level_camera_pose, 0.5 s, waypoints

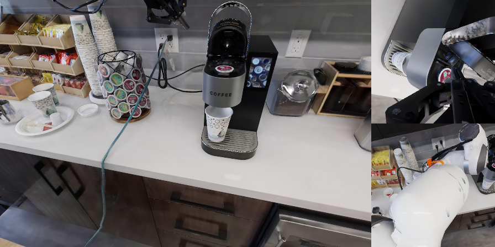R -5 78 526, 59 76 27, 74 -64 20, 0. Camera 483, -2 60 80, 100 3 0
R499519382559576527574436520000

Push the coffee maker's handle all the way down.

R510515411575559530548420537000
